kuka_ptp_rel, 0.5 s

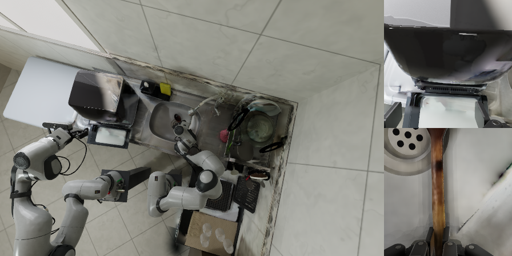R joints 92 -66 -124 -136 -104 127 17, 411 -342 35, 4 -10 -99, 50 -86 11, 14. L joints 3 -64 6 -159 3 125 8, 355 258 553, 51 0 -86, -4 -100 -2, 89. Camera 252 -401 1514, 15 1 -99, 6 -100 0

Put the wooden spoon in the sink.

R: PTP_REL {A1 -0.01, A2 0.00, A3 0.00, A4 0.06, A5 -0.13, A6 0.01, A7 0.13}
R: GRIP(0.0)
L: GRIP(89.3)
